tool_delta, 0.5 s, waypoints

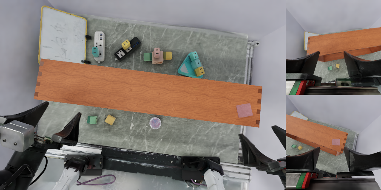R 314 410 -73, -22 34 91, 97 -1 24, 91. L -217 414 -13, 28 29 91, 95 0 -30, 92. Camera 853, 1 100 7, 100 -1 0

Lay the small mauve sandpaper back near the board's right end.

R499501501500499501501 L500500500500500500501
